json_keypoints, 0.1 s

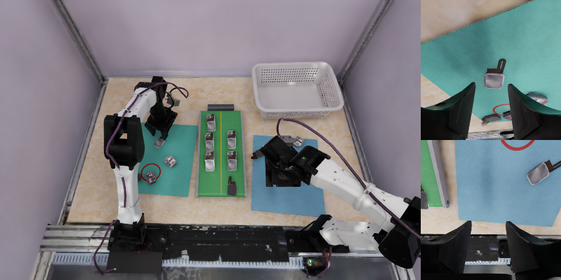R 171 -175 120, 38 -1 -93, 0 -100 1, 54. L 413 268 37, 4 -2 -100, -42 -91 0, 48. Camera -157 25 954, 51 3 -86, 1 -100 -3
{"right": {"points": [125.6, -173.4, 231.5, 170.6, -137.7, 119.9, 170.6, -211.4, 120.7]}, "left": {"points": [407.5, 270.1, 157.3, 398.7, 237.1, 37.4, 427.0, 298.7, 37.5]}}

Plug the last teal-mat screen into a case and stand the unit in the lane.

{"right": {"points": [125.6, -173.5, 231.4, 170.7, -137.8, 119.8, 170.7, -211.7, 120.7]}, "left": {"points": [406.3, 266.8, 145.7, 394.5, 235.5, 25.6, 423.2, 296.6, 25.8]}}
